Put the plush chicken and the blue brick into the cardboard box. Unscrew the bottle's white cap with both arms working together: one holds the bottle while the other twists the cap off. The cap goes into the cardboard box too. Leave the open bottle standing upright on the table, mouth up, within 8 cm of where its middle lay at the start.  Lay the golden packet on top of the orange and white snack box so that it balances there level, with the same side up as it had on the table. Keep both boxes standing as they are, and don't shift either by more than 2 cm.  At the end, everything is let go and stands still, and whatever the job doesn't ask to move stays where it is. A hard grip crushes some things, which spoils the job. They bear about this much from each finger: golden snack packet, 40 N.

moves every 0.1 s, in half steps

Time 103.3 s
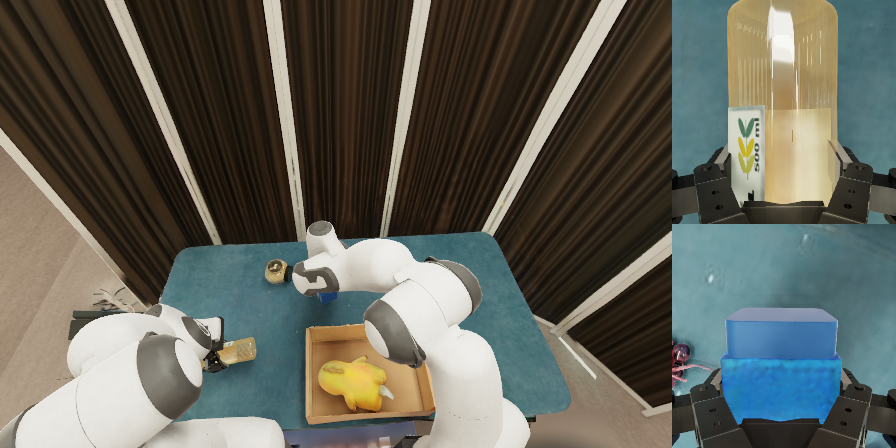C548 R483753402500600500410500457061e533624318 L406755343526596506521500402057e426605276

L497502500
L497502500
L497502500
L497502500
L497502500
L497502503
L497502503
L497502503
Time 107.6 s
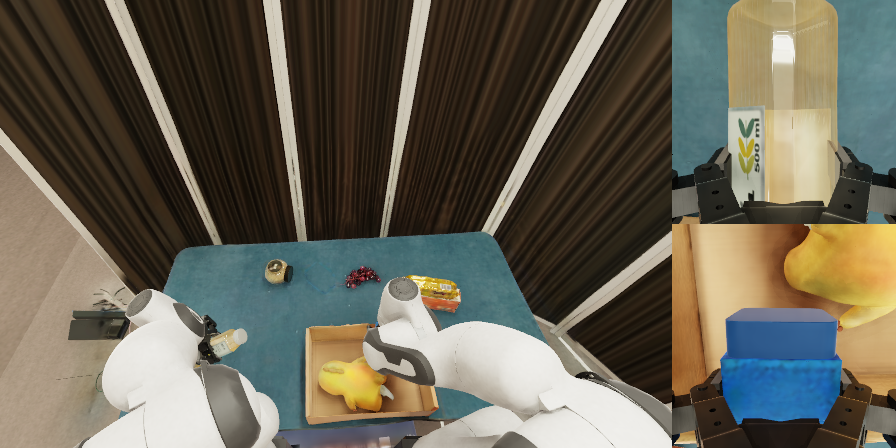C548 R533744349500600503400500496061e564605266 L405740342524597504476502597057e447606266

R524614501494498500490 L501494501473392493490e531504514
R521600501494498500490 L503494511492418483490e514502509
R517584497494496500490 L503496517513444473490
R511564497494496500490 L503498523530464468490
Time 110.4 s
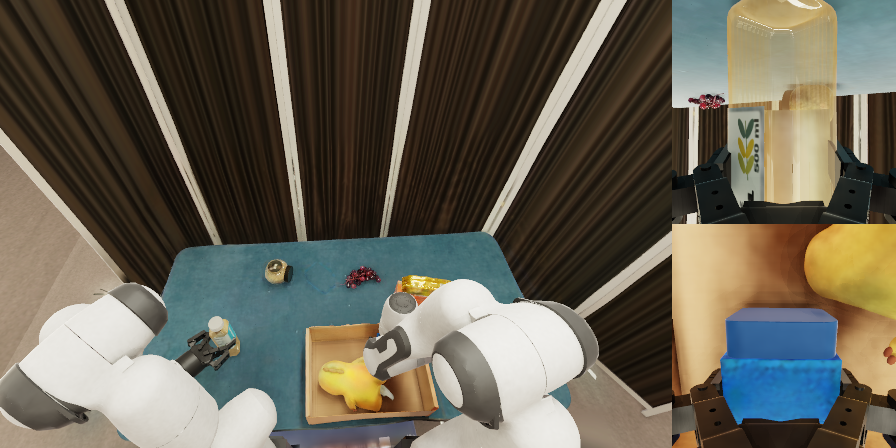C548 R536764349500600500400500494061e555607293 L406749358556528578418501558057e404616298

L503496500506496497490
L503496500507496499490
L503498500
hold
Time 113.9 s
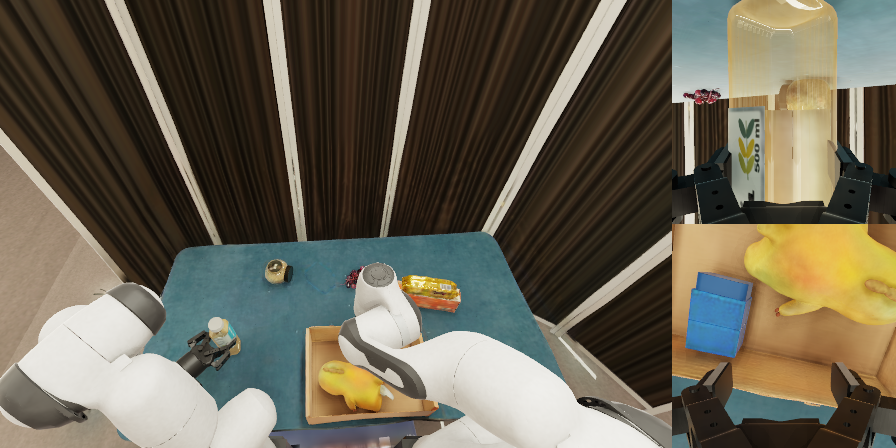C548 R514726349498600503405499470068e565607256 L406748358554525580417500556057e403617299

R417498512493484496500
R412498511493484496500
R401496511494482494500e450490563
R415498511496486496500e453492555
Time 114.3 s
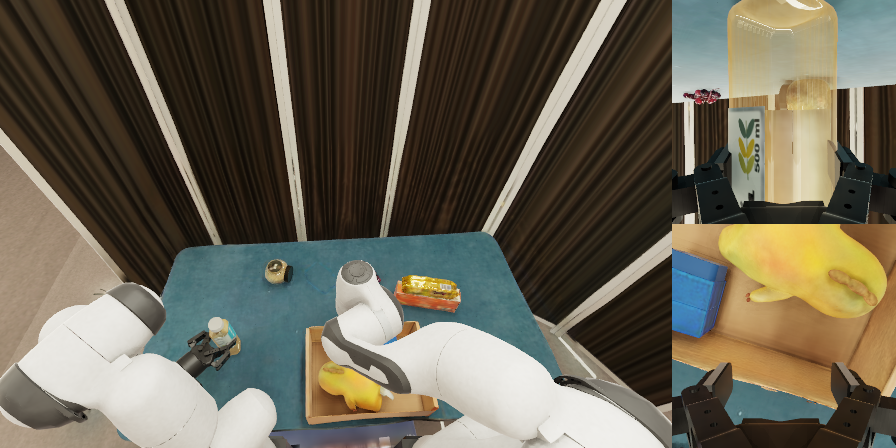C548 R502725349498600503408499461068e562606261 L406748358554525580417500556057e403617299

R412498511494486497500
R412498514494486497500
R405496515493484496500
R419500515493486496500
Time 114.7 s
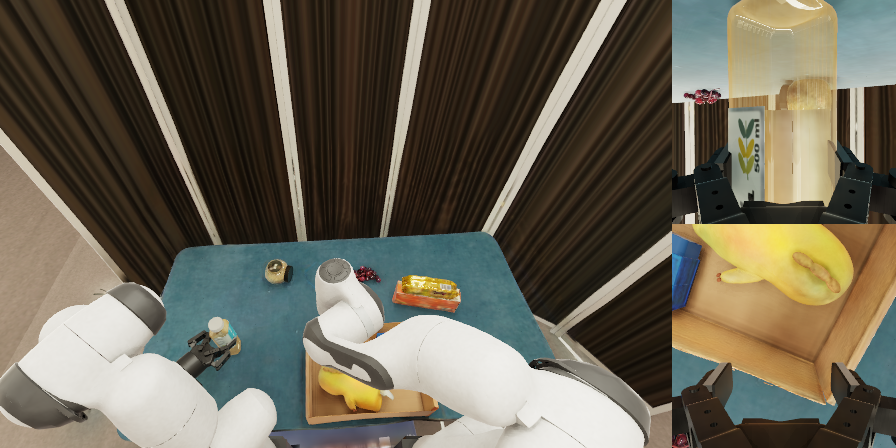C548 R491723349498600503411499454068e558605266 L406748358554525580417500556057e403617299

R415500514493484496500
R409502514496484496500
R401500514497480494500
R418502514497484494500
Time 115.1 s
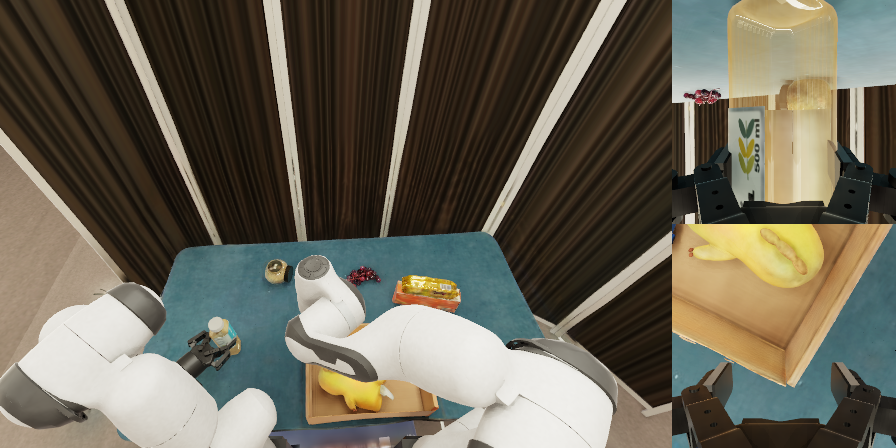C548 R479721349497600502416499446068e554605272 L406748358554525580417500556057e403617299

R415502514496484493500
R412500517496484493500
R401498517497482494500
R415502517497486494500
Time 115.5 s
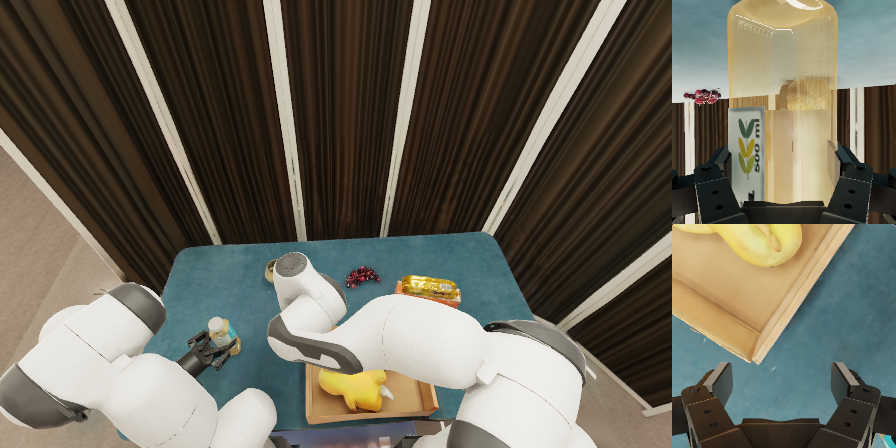C548 R467719350497600501421499439068e550606278 L406748358554525580417500556057e403617299

R412504517497486494500
R409504517497486494500
R398502517497484494500
R414504515497488494500
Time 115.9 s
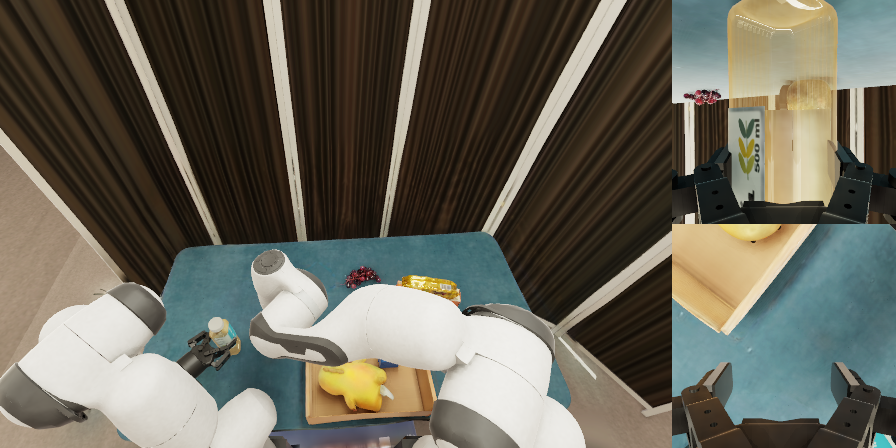C548 R456718350498600501427499431068e546607284 L406748358554525580417500556057e403617299

R409504517497488494500
R407504519497488494500
R398500519499486496500
R414504518499490496500
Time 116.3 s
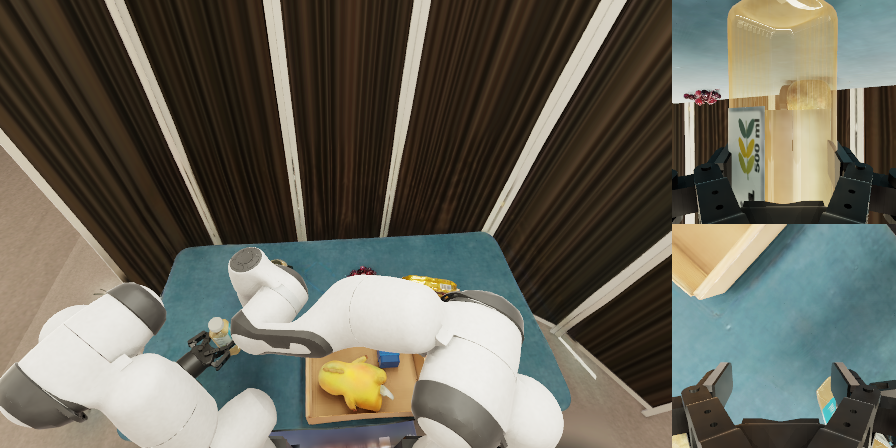C548 R444716350498600500434499425068e540610291 L406748358554525580417500556057e403617299

R408504518499488496500
R407504519500488494500
R395502519500486494500
R412504520499490496500
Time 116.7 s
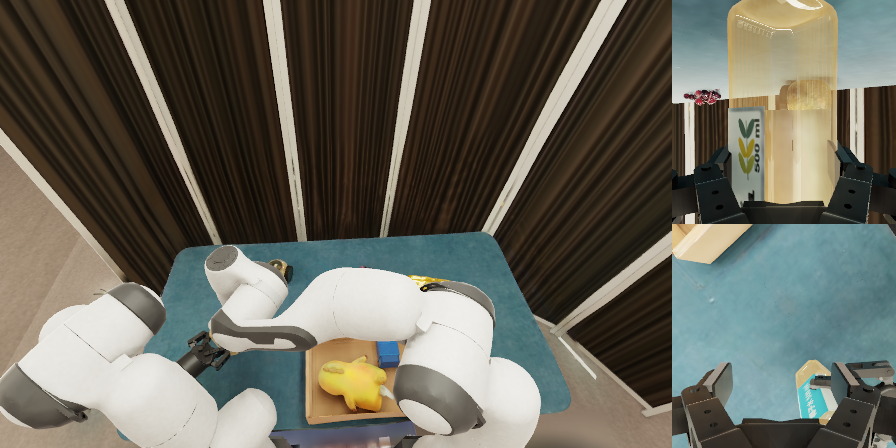C548 R432714350498600501441500419068e535613297 L406748358554525580417500556057e403617299

R408506521499490496500
R405506524499488496500
R398504525499486496500
R411506524499488496500
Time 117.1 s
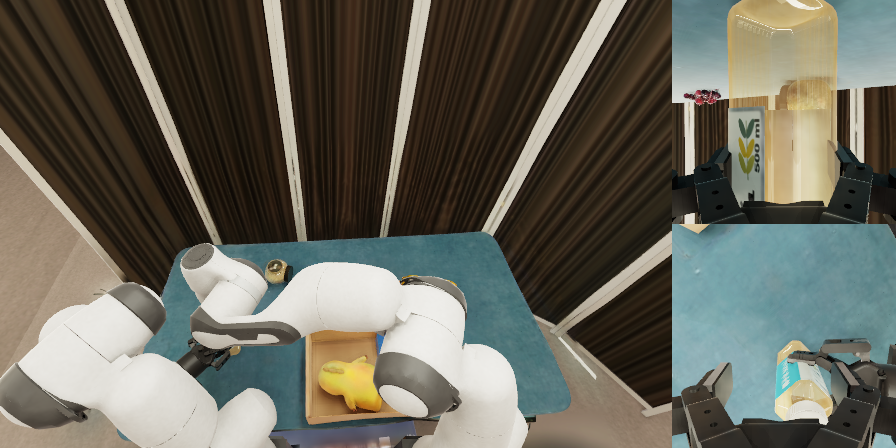C548 R421713350499600501447500415068e528618302 L406748358554525580417500556057e403617299

R418508522497488497500
R429510525497490497500
R436510527500490497500
R445508527500492497500
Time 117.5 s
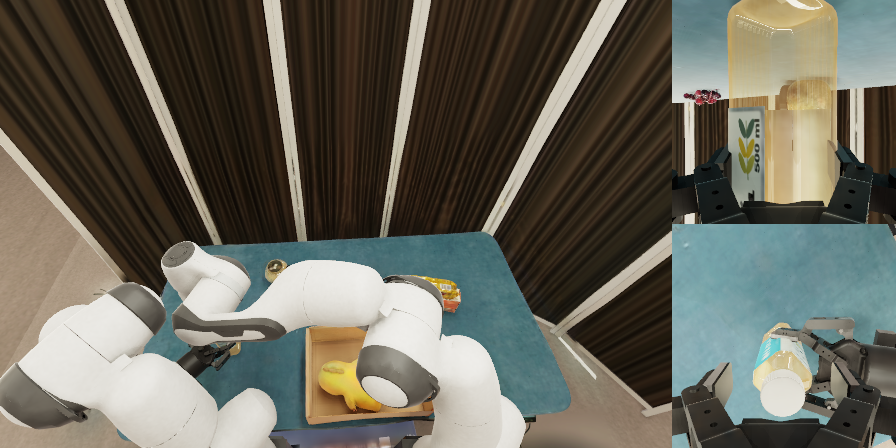C548 R412712350499600500451499413068e522623306 L406748358554525580417500556057e403617299

R452510525500492497500
R459510524500494497500
R465512524500494497500
R469512525
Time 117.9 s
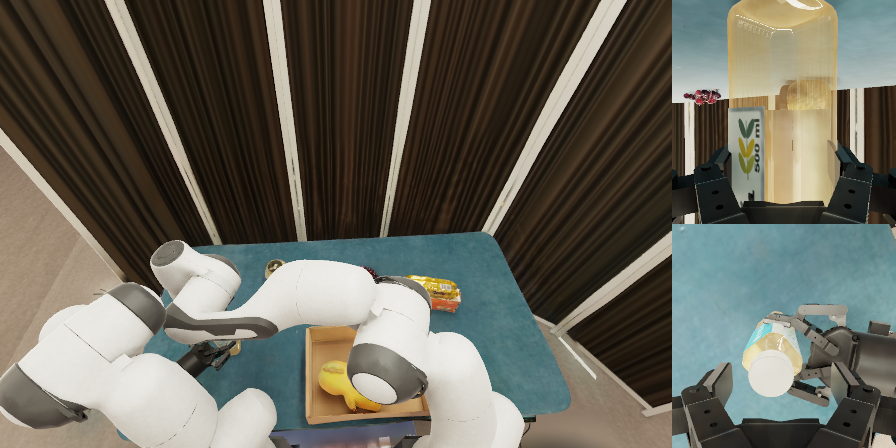C548 R407711350499600500455499411068e518626308 L406748358554525580417500556057e403617299

R470512524
R472512525500496497500
R476514524
R483514525
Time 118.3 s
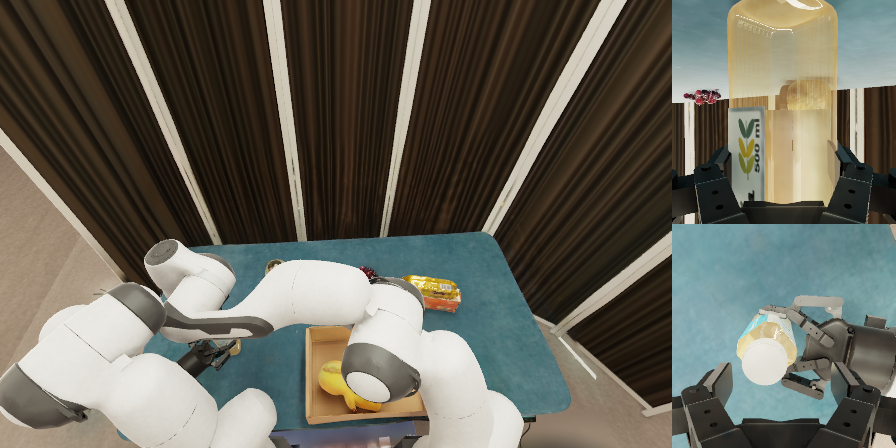C548 R404711350498600500456499410068e516628309 L406748358554525580417500556057e403617299

R489516525
R493516524
R494514523
R494514523
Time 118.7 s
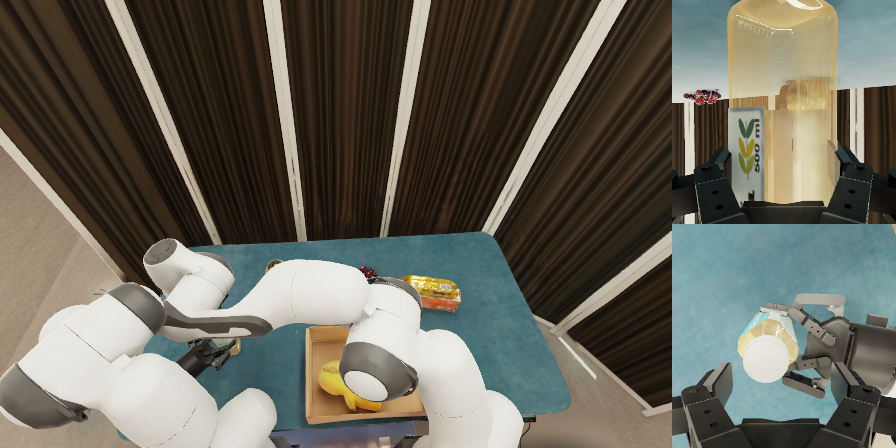C548 R404711351499600500457500410068e515629309 L406748358554525580417500556057e403617299

R494512520
R493510513
R494506506
hold
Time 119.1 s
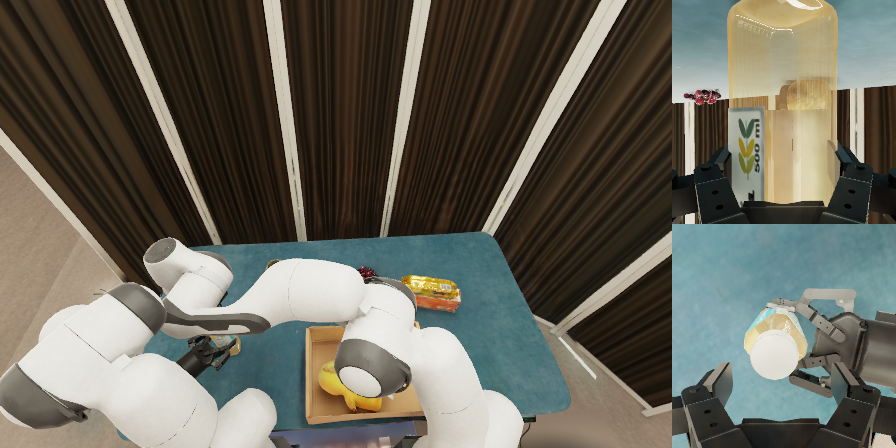C548 R402713354500600500457500410068e514632311 L406748358554525580417500556057e403617299

R501496499
R504494499
R504496499
R506498500
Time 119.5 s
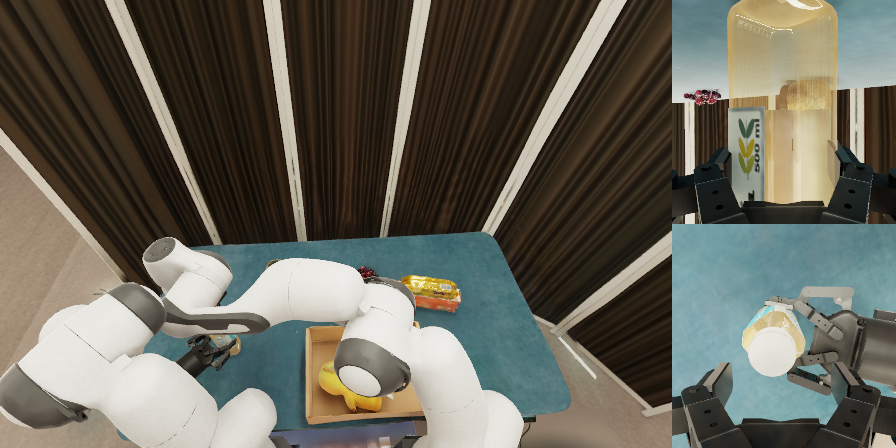C548 R402713353500600500457499410068e514632311 L406748358555526580417500556057e403617299

R506498500
R507498499
R506498497
R506500497
R506500497
R506500497
R506500497
R506500497
R504498499
hold
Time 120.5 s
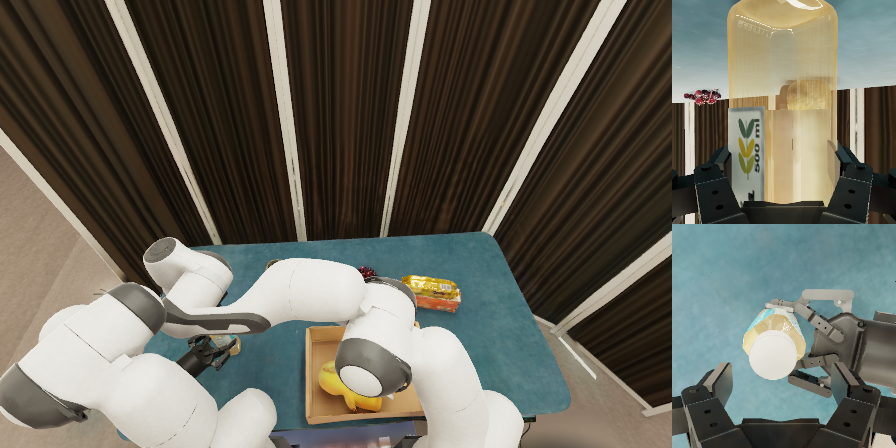C548 R403713353500600500457500410068e514632311 L406748358555526580417500556057e403617299

hold
hold
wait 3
R499524504
R501540507
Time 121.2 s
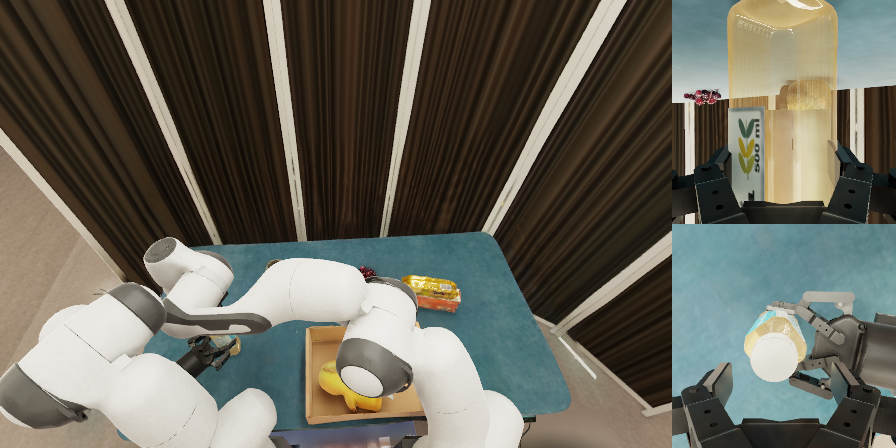C548 R403713353500600500457500410068e514631311 L406748358555526580417500556057e403617299

R503552511
R501554513
R497544511
R493538510
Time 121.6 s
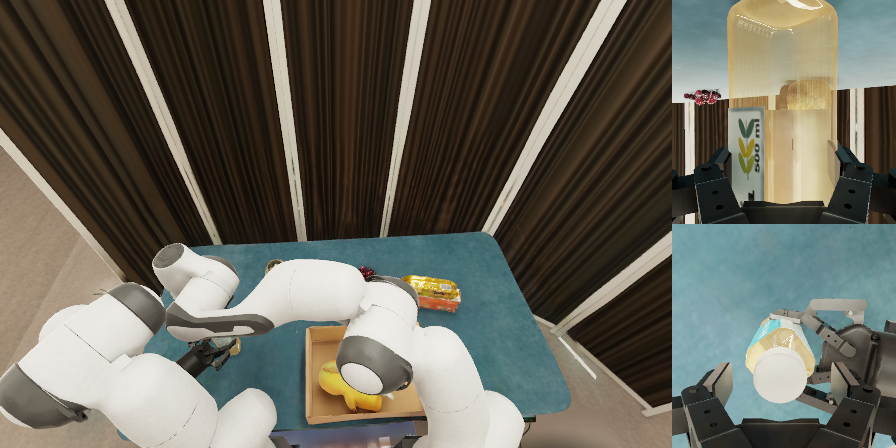C548 R405719354501600499456500410068e515631312 L406748358555526580417500556057e403617299

R489534508
R486532508
R486532508
R486532508
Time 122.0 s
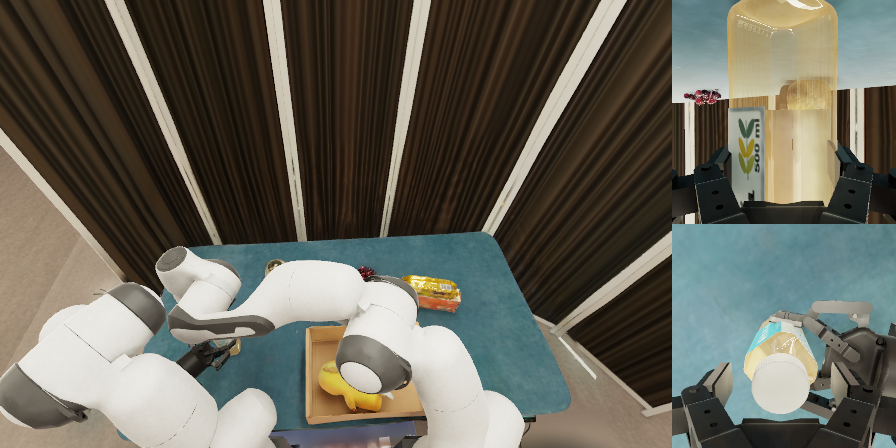C548 R406722354501600499457500410068e515632312 L406748358555526580417500556057e403617299

R486532508
R486530508
R486524508
R486518508
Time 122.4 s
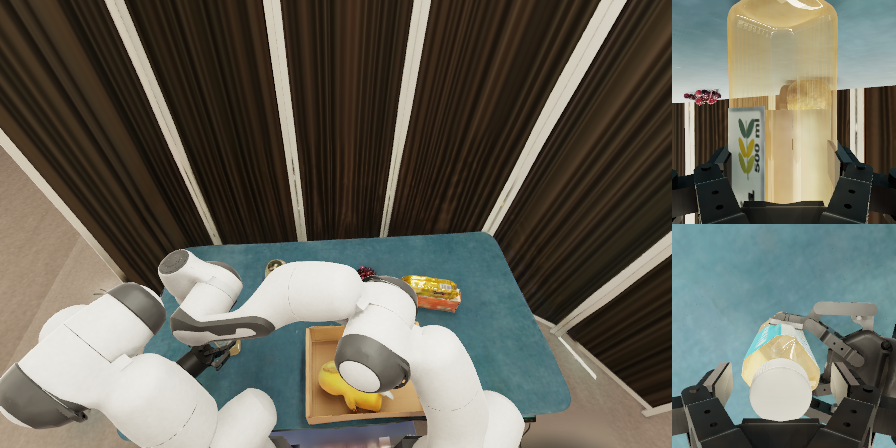C548 R406725354501600499457500410068e514633313 L406748358555526580417500556057e403617299

R486514508
R486512508
R487510507
R489508506
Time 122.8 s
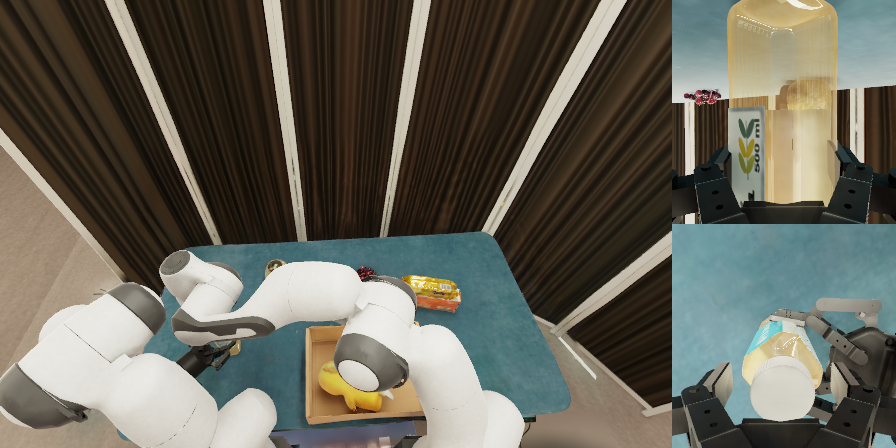C548 R405726354500600500457500410068e514633313 L406748358555526580417500556057e403617299

R490504504
R492500503
R493496501
R494496500
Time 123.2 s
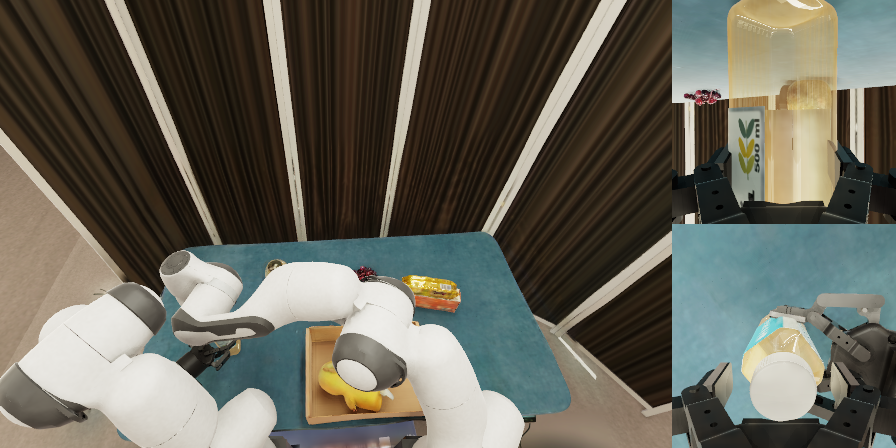C548 R404727355499600500457500410068e513634313 L406748358555526580417500556057e403617299

R497496500
hold
hold
R504500499
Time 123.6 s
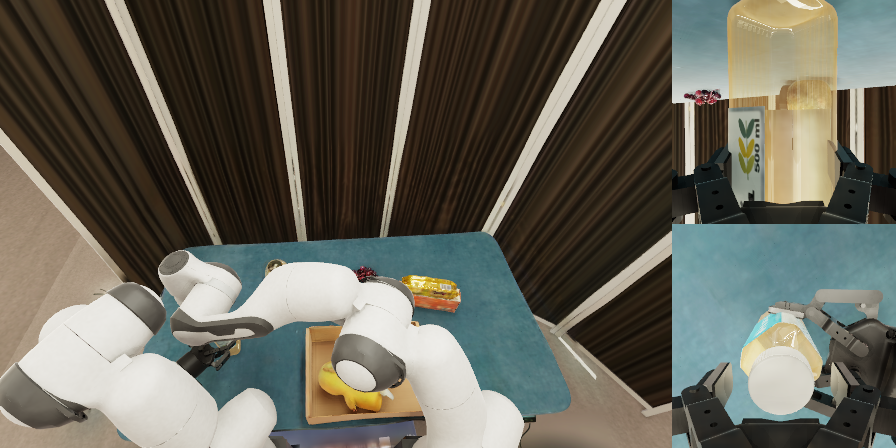C548 R403727355499600500457500410068e513634313 L406748358555526580417500556057e403617299

R504500499
R504500499
R504500499
R504500499
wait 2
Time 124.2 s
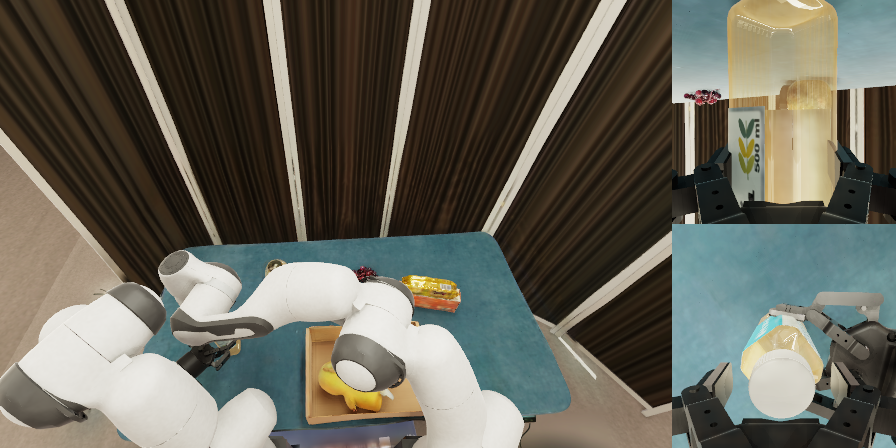C548 R404727355500600500457500410068e513634313 L406748358555526580417500556057e403617299

hold
hold
R500498500500500500460
R500498500500500500460
R500498500500500500460
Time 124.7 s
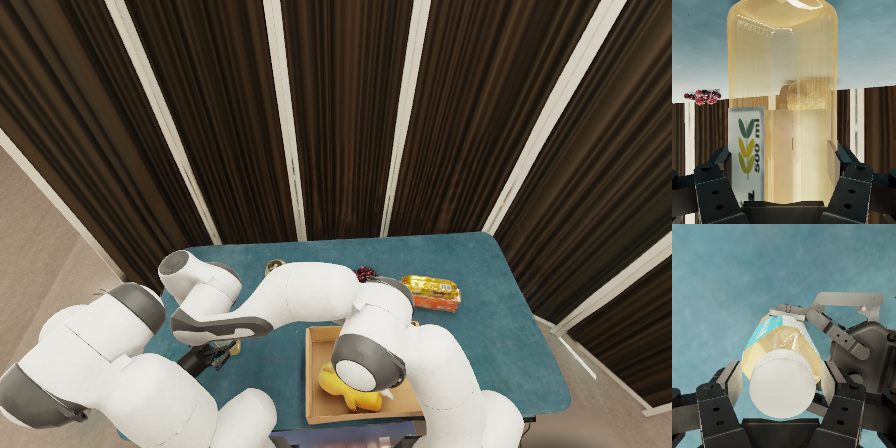C548 R404727355500600500456500410051e513634313 L406748358555526580417500556057e403617299

R501500499500500500460
R501500499500500500460
R501500499500500500460
R501500499500500500461
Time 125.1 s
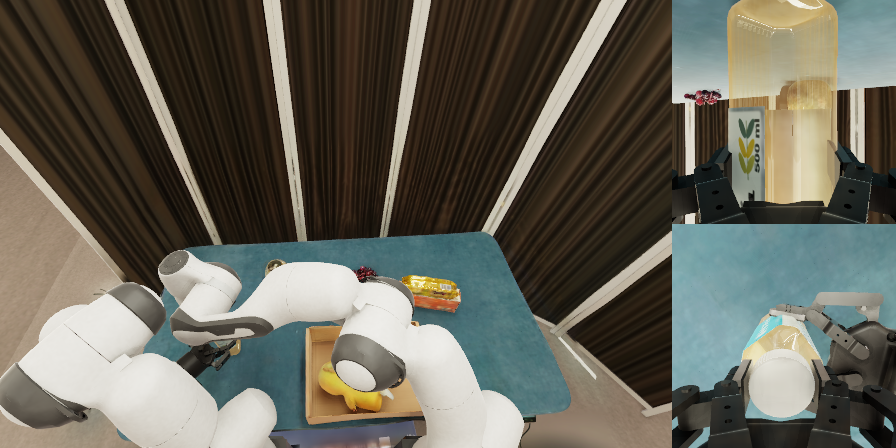C548 R404727355500600500456500410039e513634313 L406748358555526580418500557057e403617299

R501500499500500500461
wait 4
R501500499500452500490
R501500499500404500490
R501500499500364500490
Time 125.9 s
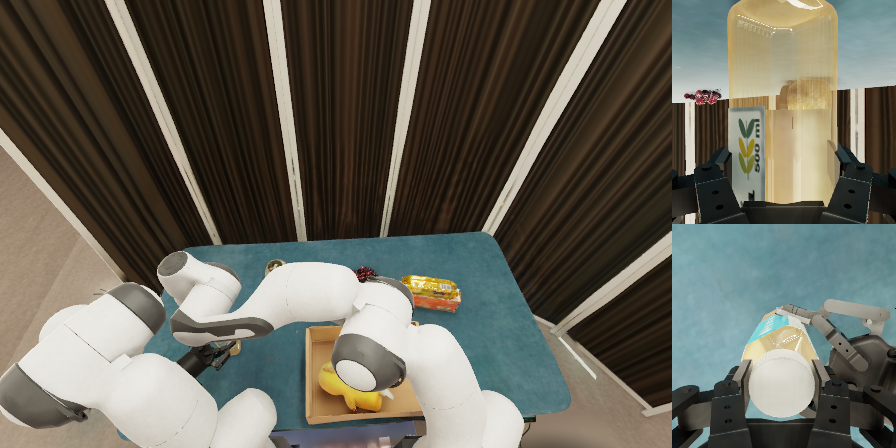C548 R404727355500600501479501402039e513634314 L406748358555526580418500557057e403617299

R501500499497346500490
R500500497497336500490
R500498497496334499490
R500498497496332499490
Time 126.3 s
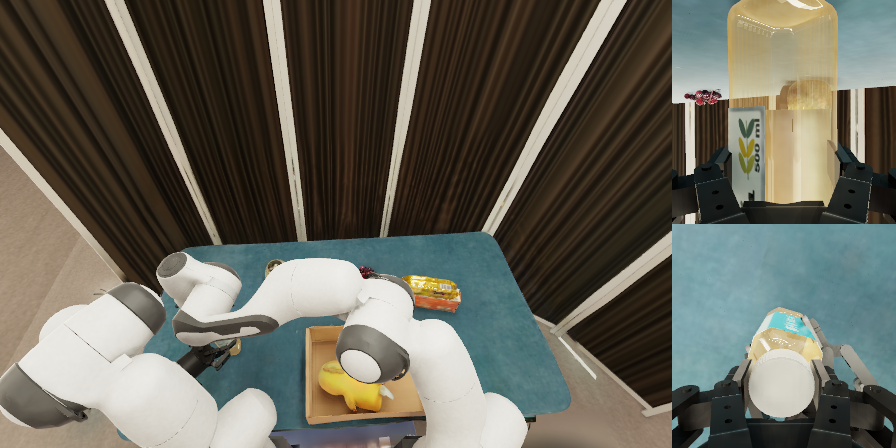C548 R404726355500600502555502416039e515635317 L406748358555526580418500557057e403617299

R500498497494332500490
R500498497493332499490
R500498497493332499490
R501488496493378499490
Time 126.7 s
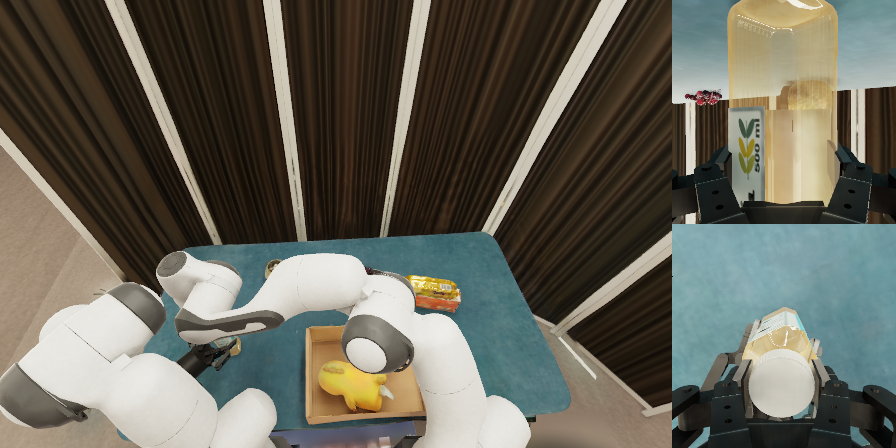C548 R404725355500600502598500481039e516636320 L406749358555526580418500557057e402617299

R501478496494426500490
R500452497494462500490
R501428496496480499490
R500436497497486500490
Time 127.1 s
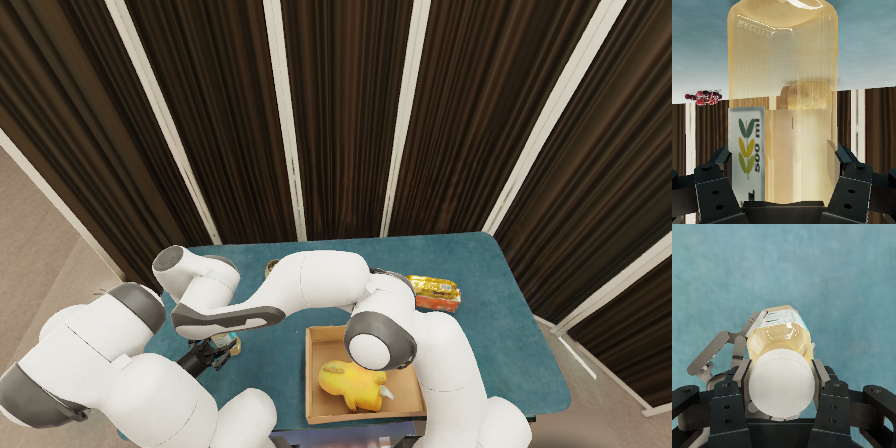C548 R404720355501600501600499501039e517636320 L406749358555526580418500557057e402617299

R501454499497490500490
R503474500496492501490
R504490499496492501490
R504494499496494501490
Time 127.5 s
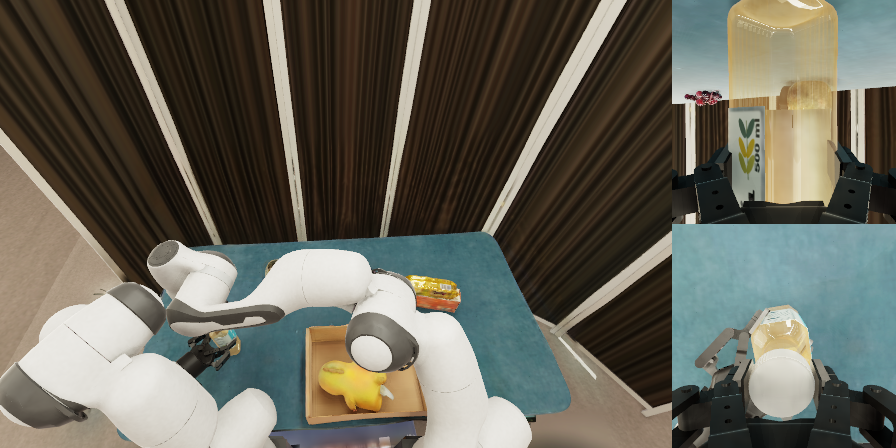C548 R404716355501600502600499503039e517636320 L406749358555526580418500557057e402617299

R503494497496494501490
R503494497496494501490
R503494497
R503496497
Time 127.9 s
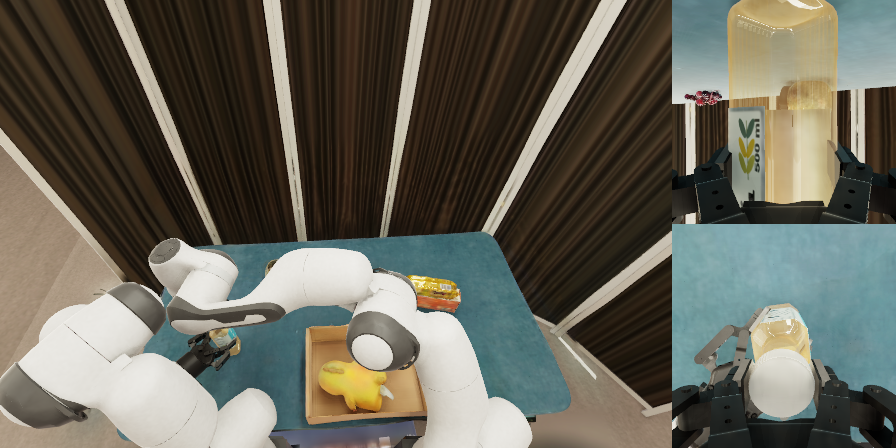C548 R404716355500600500600500505039e518635320 L406749358555526580418500557057e402617299

R503498497
R500498497
R500500497
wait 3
R533500499
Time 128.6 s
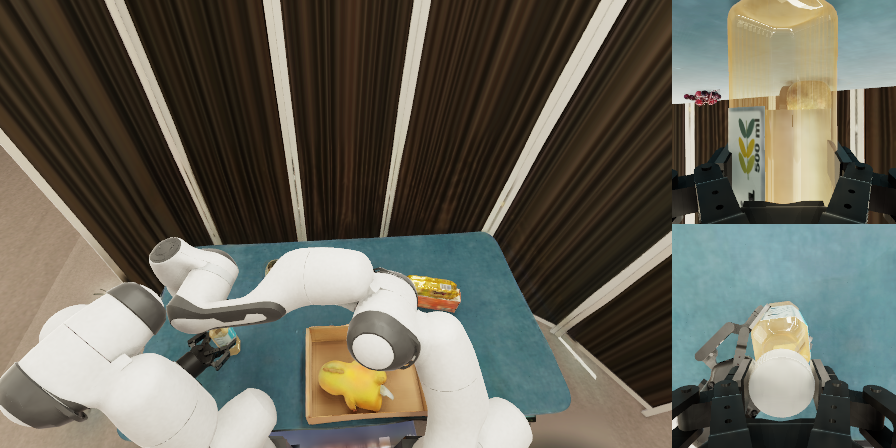C548 R404715355500600499600500506039e519635320 L406749358555526580418500557057e402617299

R562500497 L501500499
R589500496 L501502499
R602502498
R609506496 L501504499
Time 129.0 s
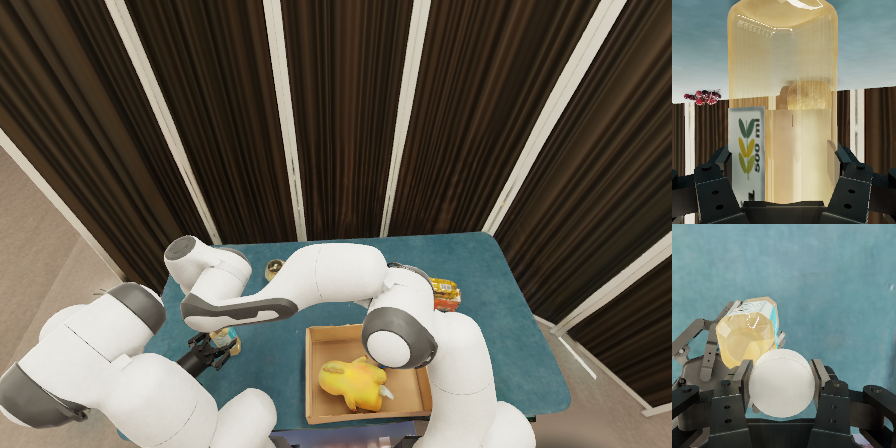C548 R414715354501600497600499505039e526629319 L406749358555526580417500556057e402617299

R612510493 L500504500
R610516492506500503490 L500504500500500500528
R610520492506500503490 L500504500500500500528
R609522493506500503490 L500504500500500500528
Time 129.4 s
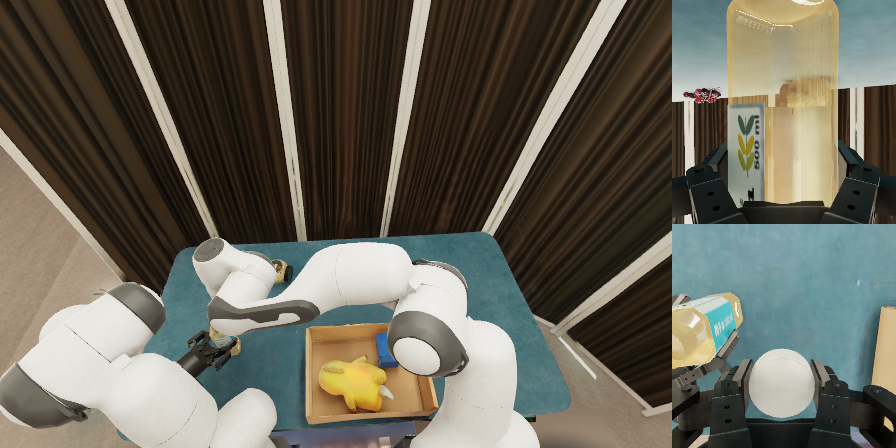C548 R427717354501600497600499505039e535621315 L406748358555525580417500556063e402617299

R609522493506500503490 L500508497499500501522
R606522493508500503490 L499512496497502503513
R605520495508500503490 L499512496
R603520496508500503490 L499512496
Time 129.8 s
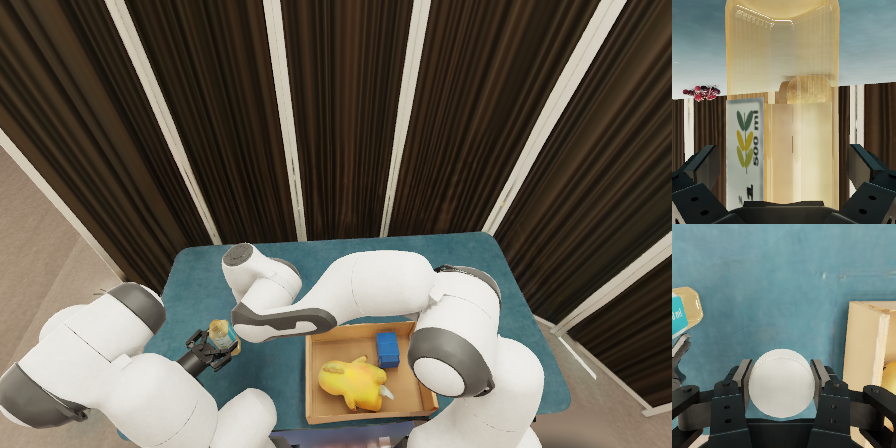C548 R444721352502600495600499505039e542614305 L406748358555524580417500556085e402617299

R603518496510498504490 L499512496
R603518499510498504490 L499512496
R605516500511498503490 L485506476
R603516502513500501490 L470498456
